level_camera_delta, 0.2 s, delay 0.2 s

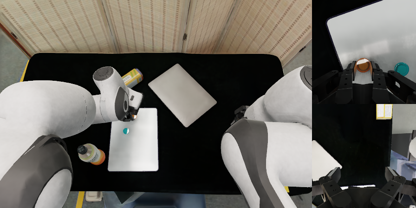R 232 556 135, -1 100 -1, -4 -1 -100, 85. L -126 823 320, 16 98 -6, -31 0 -95, 26. Camera 852, -2 91 41, 100 2 0

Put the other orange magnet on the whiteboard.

L499500500500500500521
